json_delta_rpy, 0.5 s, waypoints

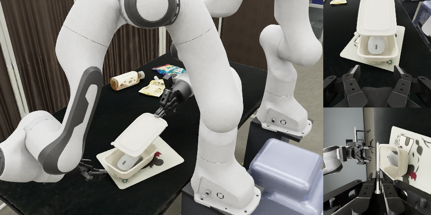R 278 180 136, 2 95 -30, -2 -30 -95, 4. L 281 494 93, -1 -79 -62, -100 1 0, 63. Camera -356 947 781, 54 -66 -53, -78 -63 0

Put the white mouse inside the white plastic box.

{"right": {"position": {"x": -1.1, "y": 58.1, "z": -17.3}, "rotation": {"roll": 0.0, "pitch": -0.7, "yaw": 0.2}, "grip": 0.00}, "left": {"position": {"x": -0.4, "y": 0.5, "z": 0.1}}}
